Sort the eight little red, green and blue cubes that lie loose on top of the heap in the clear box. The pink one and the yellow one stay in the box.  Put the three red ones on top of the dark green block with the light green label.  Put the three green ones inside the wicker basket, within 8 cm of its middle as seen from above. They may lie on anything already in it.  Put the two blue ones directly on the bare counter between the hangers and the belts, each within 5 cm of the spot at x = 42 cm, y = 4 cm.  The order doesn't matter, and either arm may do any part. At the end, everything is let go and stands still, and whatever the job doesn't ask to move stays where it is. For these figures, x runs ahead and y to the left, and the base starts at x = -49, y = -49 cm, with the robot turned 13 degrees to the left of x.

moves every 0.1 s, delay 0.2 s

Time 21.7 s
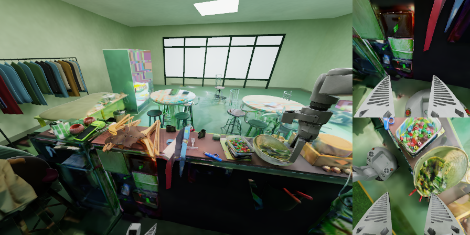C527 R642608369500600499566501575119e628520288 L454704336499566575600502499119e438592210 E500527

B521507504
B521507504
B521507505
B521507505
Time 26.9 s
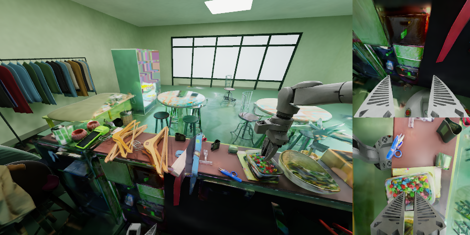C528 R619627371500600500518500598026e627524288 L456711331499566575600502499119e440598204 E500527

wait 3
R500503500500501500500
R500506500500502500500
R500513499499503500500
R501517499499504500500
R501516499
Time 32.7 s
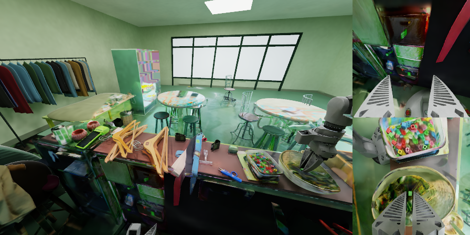C528 R662633357500600500528500596017e630526281 L456711331499566575600502499119e440598204 E500527

hold
R500497501
R500494501
R493489502
R487486503
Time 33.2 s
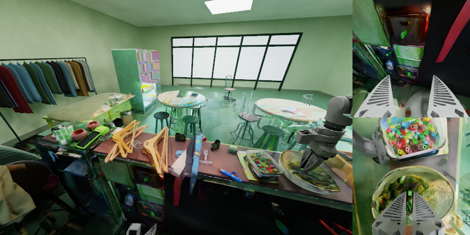C528 R662632357500600500528500596017e630525281 L456711331499566575600502499119e440598204 E500527

R474487508500499500500
R464490512500498500500
R452494516500497500500
R446497520500496499500
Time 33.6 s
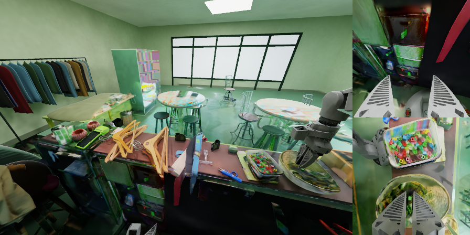C528 R652628360500600500527500596017e630522281 L456711331499566575600502499119e440598204 E500527

R441499521500496500500
R441499521500496500500
R448502516
R454503513499498500500
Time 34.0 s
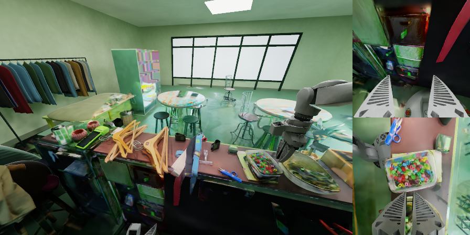C528 R630627368500600501522499598017e627517286 L456711331499566575600502499119e440598204 E500527

R468503508
R479503505499498500500
R490503502
R496502500
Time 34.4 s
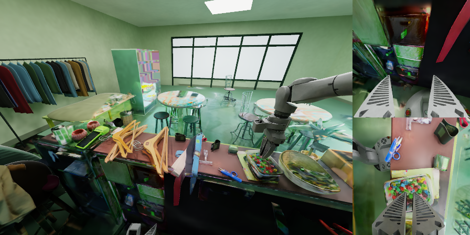C528 R616627373500600500519500598017e624515292 L456711331499566575600502499119e440598204 E500527

R499502499
R499502499
R499502499
R499502499
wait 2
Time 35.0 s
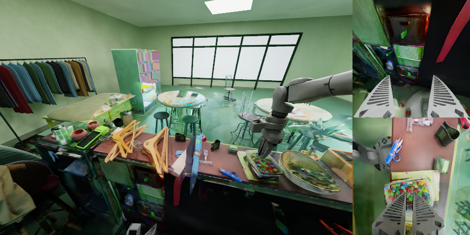C528 R615627373500600500519500598017e623515293 L456711331499566575600502499119e440598204 E500527

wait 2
R500500501500498500500
R500500501500497500500
R501500500500494499500
R502500499500491499500
R502503498500492500500
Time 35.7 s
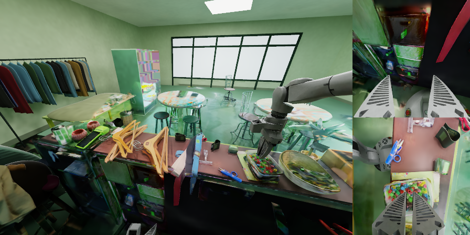C528 R615627373500600500515500599017e623515293 L456711331499566575600502499119e440598204 E500527

R502505500500494500500
R503511500500496499500e498499504
R503516499e497501505
R500514500
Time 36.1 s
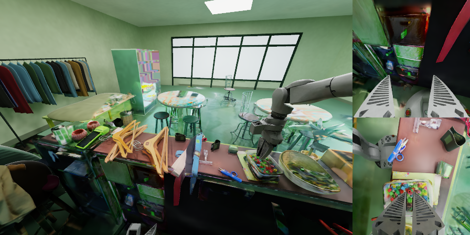C528 R615630373500600500507500600017e623516292 L456711331499566575600502499119e440598204 E500527

R500513500
R500510500
R500507500
R499505501
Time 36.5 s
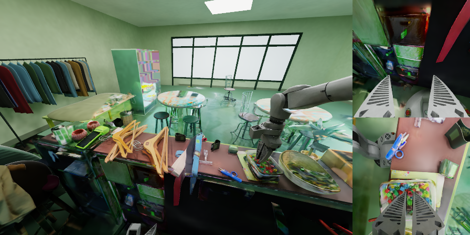C528 R615635373501600500506500600017e623517294 L456711331499566575600502499119e440598204 E500527

R499505501
R499504501
R499503501
R499501501500500500482
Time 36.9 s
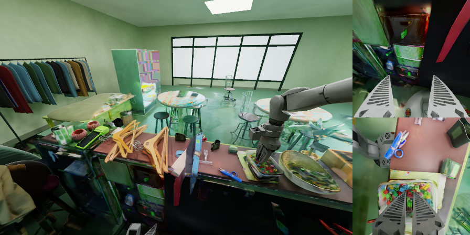C528 R616637372501600500506500600017e623518294 L456711331499566575600502499119e440598204 E500527

R499500501500500500482
R500500501500500500492
R500500501500500500491
R500500501500500500491
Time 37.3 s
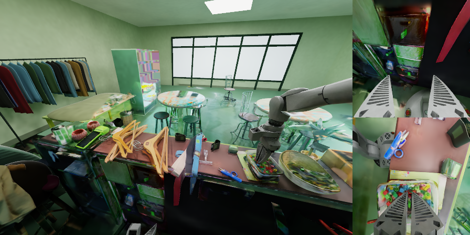C528 R615637373501600500506500600009e623518294 L456711331499566575600502499119e440598204 E500527

R500495500
R500490500
R500482500
R502477499
R502479500
R503483500
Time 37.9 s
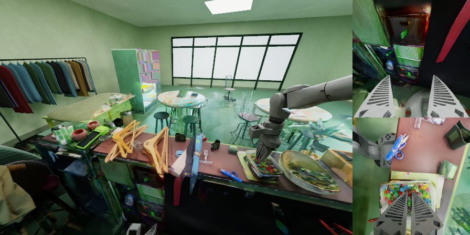C528 R614631373500600500506500600009e623516293 L456711331499566575600502499119e440598204 E500527

R503491499
R504497499
R504500498
R504500498
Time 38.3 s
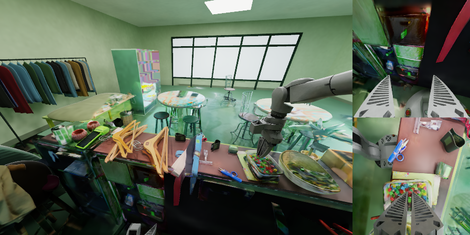C528 R614627373500600501506499600009e623514293 L456711331499566575600502499119e440598204 E500527

R504499499
R504499499
R503500499
hold
hold
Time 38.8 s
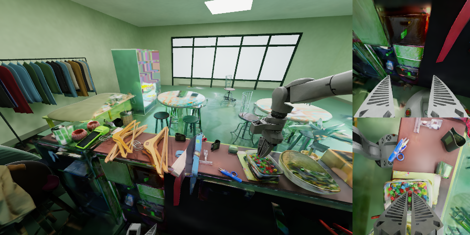C528 R615627373500600500506500600009e623514292 L456711331499566575600502499119e440598204 E500527

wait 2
R497500505500499500492
R493500510501498500492
R485501521502495500492
R479502530503493499492
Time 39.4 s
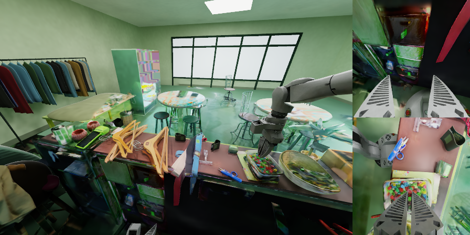C528 R615627374501600501506499600009e622514294 L456711331499566575600502499119e440598204 E500527

R473503538504491499492
R469504542505490499492
R467504544505490499492
R467505543504490499492
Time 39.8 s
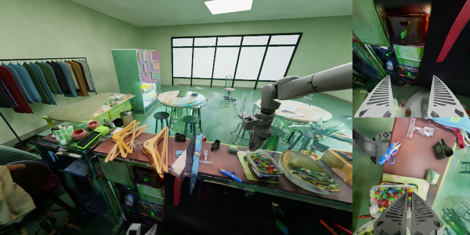C528 R606626389503600507494493600009e616516302 L456711331499566575600502499119e440598204 E500527

R470508539504491499492
R474511534503492499492
R481515524502494499492
R486520515501495500492
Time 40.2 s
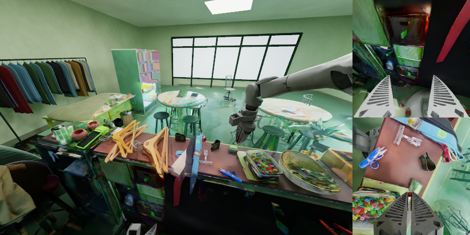C528 R596627405503599514483487598009e607520311 L456711331499566575600502499119e440598204 E500527

R492523507
R495525502
R497523500
R496521500
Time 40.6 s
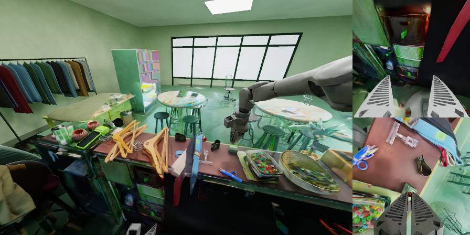C528 R593634409503599515479486597009e602526315 L456711331499566575600502499119e440598204 E500527

R496516501
R496512501
R496506501
R496503501
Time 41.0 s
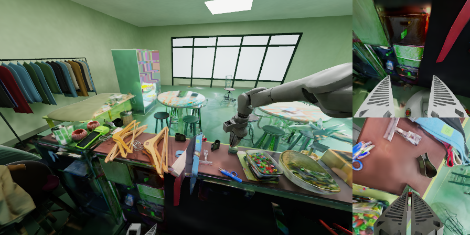C528 R593640409503599514479487597009e601530315 L456711331499566575600502499119e440598204 E500527

R496502501
R497502501
R497502501
R497502501
R497501501
R498501501
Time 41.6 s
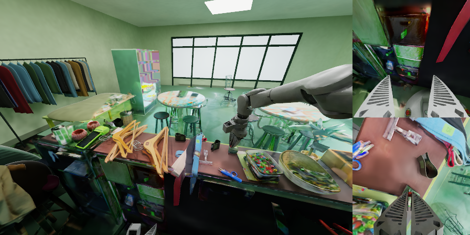C528 R593641409503599515479486597009e601530316 L456711331499566575600502499119e440598204 E500527

hold
hold
hold
hold
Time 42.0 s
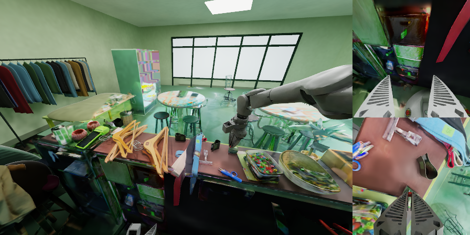C528 R592641409503599515478486597009e601530316 L456711331499566575600502499119e440598204 E500527

R500500500500500500514
R500500500500500500511
R500500500500500500509
hold
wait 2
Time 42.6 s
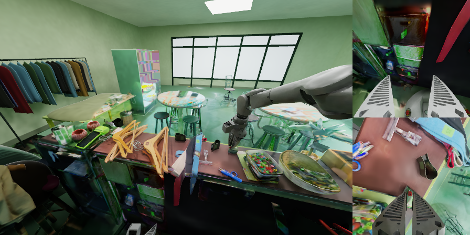C528 R592641409503599515478486597017e601530316 L456711331499566575600502499119e440598204 E500527

R501493500
R501487500
R505476495500499499500
R508468489499498499500
R515469479498495500500
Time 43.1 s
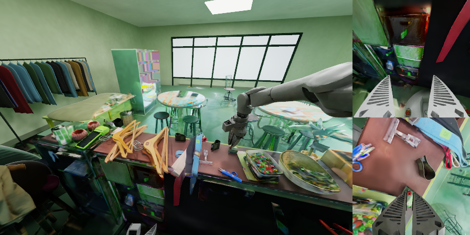C528 R592637408502599515477486596017e603527314 L456711331499566575600502499119e440598204 E500527

R520476471498492500500
R525487459497489500500
R527493453496488500500
R530496448496486501500
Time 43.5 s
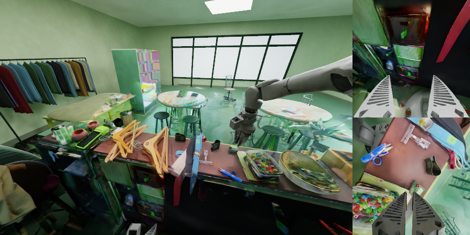C528 R599629396502599511467490594017e612518306 L456711331499566575600502499119e440598204 E500527

R531496446496485501500
R529496448496486501500
R527495451496487501500e524506461
R523496457497489501500e520510465
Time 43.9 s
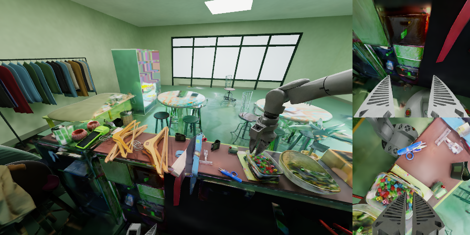C528 R612629375501600505448496585017e623516292 L456711331499566575600502499119e440598204 E500527

R520498461497491501500
R514498473498493500500
R509497484499496500500
R504498492
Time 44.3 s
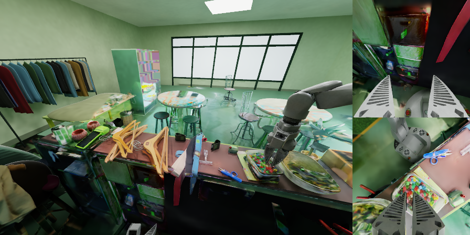C528 R621628359501600501437500577017e629517281 L456711331499566575600502499119e440598204 E500527

R502499497
hold
R502500498
R502500498
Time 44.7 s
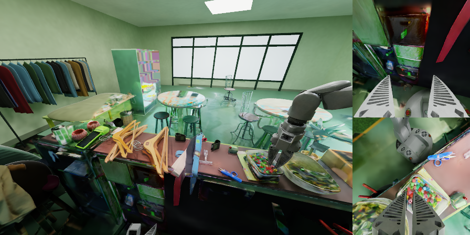C528 R622627358500600501436500577017e630518279 L456711331499566575600502499119e440598204 E500527

R502500498
R501501499
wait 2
R501503500
R501505500
R500506500
R499504501
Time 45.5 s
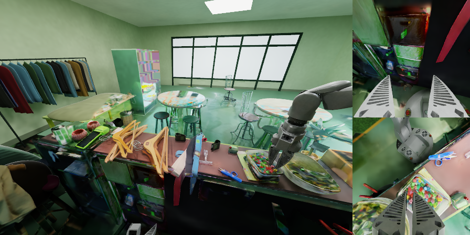C528 R622628357501600500436500577017e630518279 L456711331499566575600502499119e440598204 E500527

R499504501
R499505501
R499506501
R499507502
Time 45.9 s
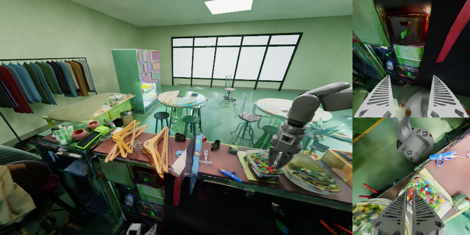C528 R622630357501600500436500576017e630518279 L456711331499566575600502499119e440598204 E500527

R499507502
R500506502
R499504502
R499504503
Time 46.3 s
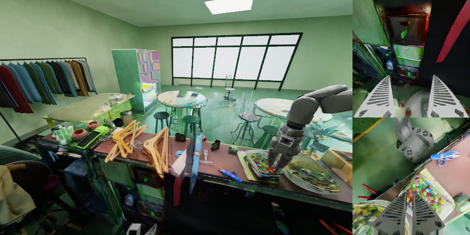C528 R622632357501600500436501576017e630519280 L456711331499566575600502499119e440598204 E500527

R499505503
R499506502
R499506502
R499503502
